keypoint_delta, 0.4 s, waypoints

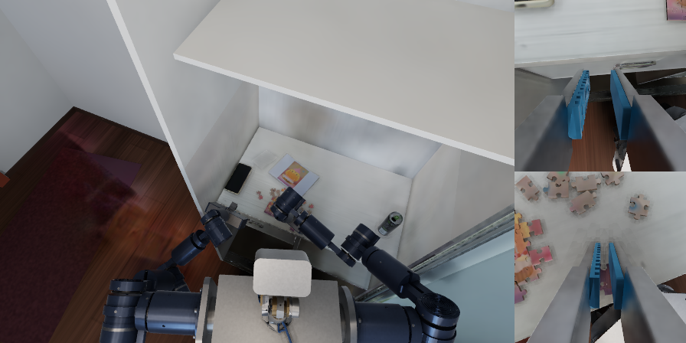R 163 1286 516, 32 91 26, 70 -4 -71, 7. L -104 1256 534, 23 88 42, 88 -1 -48, 17. Camera 1326, -1 86 51, 100 1 0

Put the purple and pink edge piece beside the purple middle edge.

R480501498457514472457513497 L500500500496500502504499498
